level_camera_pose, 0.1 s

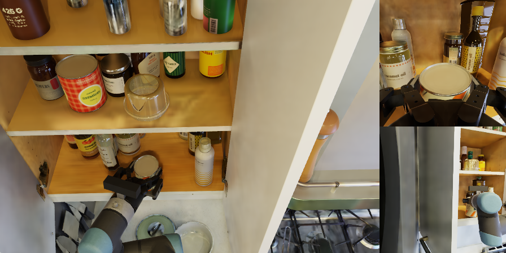R -139 818 551, 32 21 92, 94 0 -33, 69. Camera 1478, -1 75 66, 100 2 0
R465704388532521592594500467069

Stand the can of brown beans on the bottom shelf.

R467707396532521592594500467029
